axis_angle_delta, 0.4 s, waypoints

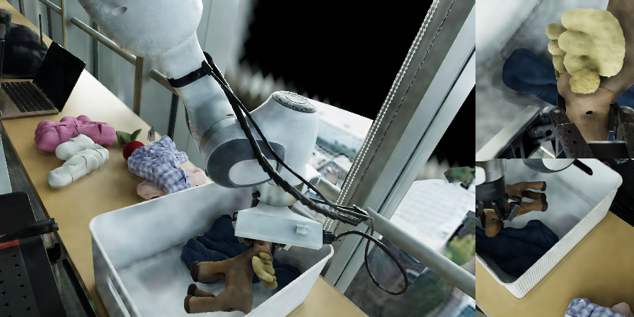R 688 -141 98, 17 2 -98, -72 68 -11, 40. Camera 293 -411 554, 61 63 -48, 78 -58 22

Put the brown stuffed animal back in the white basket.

position: 1.4 0.2 -3.1; rotation: 0.07 -1.00 -0.02 1.5; gripper: 0.1
